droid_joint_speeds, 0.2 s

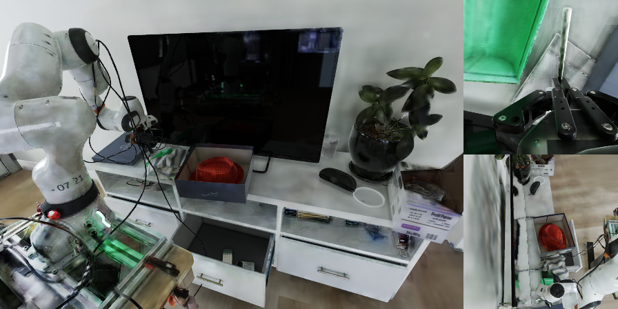R joints 46 55 -11 -106 30 170 -16, 539 345 530, 16 9 -98, -46 89 1, 7. Camera -185 -631 1190, 72 43 -55, 48 -88 -7

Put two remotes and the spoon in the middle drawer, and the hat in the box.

[-0.19, -0.46, 0.25, -0.48, 0.22, -0.14, -0.14, 1.00]
